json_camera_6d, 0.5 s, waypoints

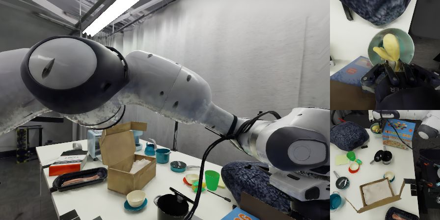R 332 343 301, 1 100 2, 83 0 -56, 38. Camera 444, 4 -100 -4
{"arm": {"position": [0.332, 0.343, 0.301], "rotation": [0.555, -0.021, 0.832, 0.832, 0.003, -0.555], "gripper": 0.038}}

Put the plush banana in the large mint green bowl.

{"arm": {"position": [0.339, 0.350, 0.304], "rotation": [0.564, -0.029, 0.825, 0.825, -0.013, -0.565], "gripper": 0.063}}
